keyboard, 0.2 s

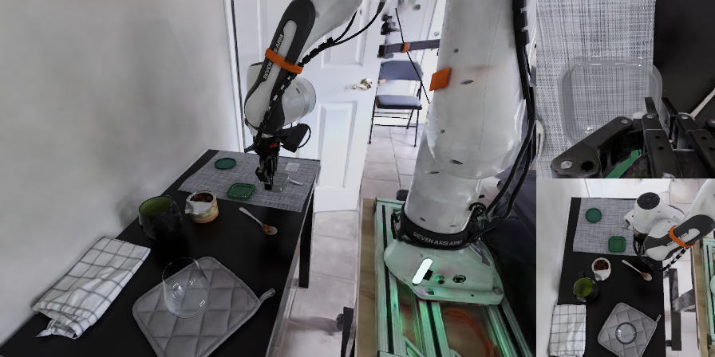R -16 460 702, 1 100 -1, -35 -1 -94, 7. Camera 541, -2 53 85, 100 4 0

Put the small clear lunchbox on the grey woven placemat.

> d1 f7 w2 x7
